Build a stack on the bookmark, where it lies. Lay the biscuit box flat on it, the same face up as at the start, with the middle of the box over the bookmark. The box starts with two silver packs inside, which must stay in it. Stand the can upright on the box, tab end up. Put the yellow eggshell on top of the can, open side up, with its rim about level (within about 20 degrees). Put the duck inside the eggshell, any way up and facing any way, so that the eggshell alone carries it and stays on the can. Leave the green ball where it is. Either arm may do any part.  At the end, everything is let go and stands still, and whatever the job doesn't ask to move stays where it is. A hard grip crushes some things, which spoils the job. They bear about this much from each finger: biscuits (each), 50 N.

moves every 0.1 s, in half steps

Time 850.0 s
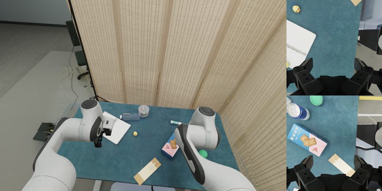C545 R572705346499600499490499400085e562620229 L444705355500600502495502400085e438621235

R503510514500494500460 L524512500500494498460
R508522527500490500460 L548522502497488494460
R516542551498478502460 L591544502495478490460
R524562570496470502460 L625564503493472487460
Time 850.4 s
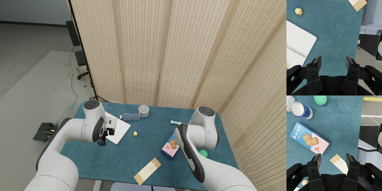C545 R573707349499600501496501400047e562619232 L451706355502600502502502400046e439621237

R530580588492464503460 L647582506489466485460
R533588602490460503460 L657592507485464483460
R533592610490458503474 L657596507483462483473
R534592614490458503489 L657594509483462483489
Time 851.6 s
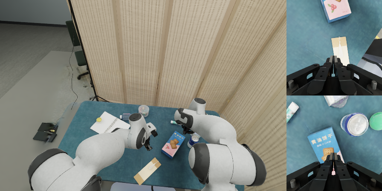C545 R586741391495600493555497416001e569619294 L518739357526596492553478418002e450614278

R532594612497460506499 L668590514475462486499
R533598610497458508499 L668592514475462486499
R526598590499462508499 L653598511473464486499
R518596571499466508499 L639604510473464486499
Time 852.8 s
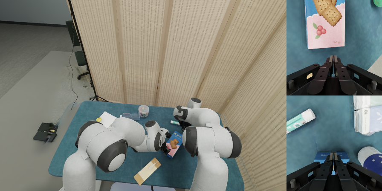C545 R592762408494599490578499437001e572634318 L549762359539590483570459442002e465627311

R498508504 L508506497
R500508504 L506506499
R500508504 L504508500
R498506504 L502506502
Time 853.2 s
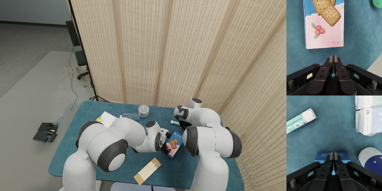C545 R592763408492599490578500437001e573634318 L550762358540590483571458443002e465627311

R498502502 L502504502
hold
hold
hold
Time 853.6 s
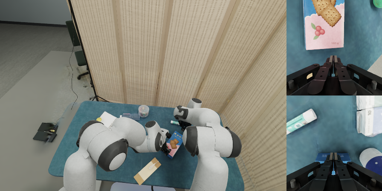C545 R592764409492599490578500437001e573635319 L551763358540590483571458443002e465628312

hold
hold
R496502502 L496504502
R492506505500498500499 L492506505500498500499
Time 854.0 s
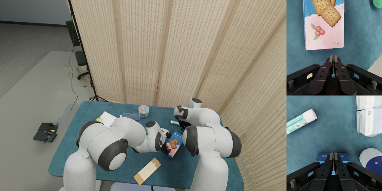C545 R591764409492599490578500437001e573635319 L551763359540590483570458443002e465628312

R489508507 L492510505
R487512509 L490512505500496500499
R491516509 L494516501
R495520506 L496520498
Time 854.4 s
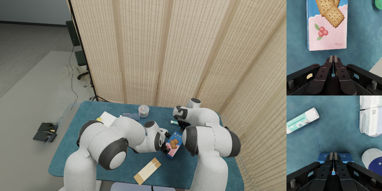C545 R590765410492599490578500438001e573635320 L550764360541590484571457444002e465628313

R499524506 L498522496
R498518504 L498516496
R498518504 L498516498
R498518504 L498516500
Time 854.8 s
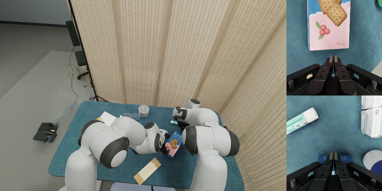C545 R590767410492599490578500438001e573637321 L549767359541590484571457444002e466630315

R498518504 L498516500
R498520504 L500518500
R498522504 L500520500
R498522504 L502518500
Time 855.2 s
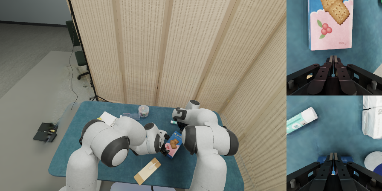C545 R590770410492599490578500438001e573638322 L549769359541590484571458444002e466631316

R498522504 L502520500
R498522504 L502520502
R498520504 L502518502
R498520504 L504518502
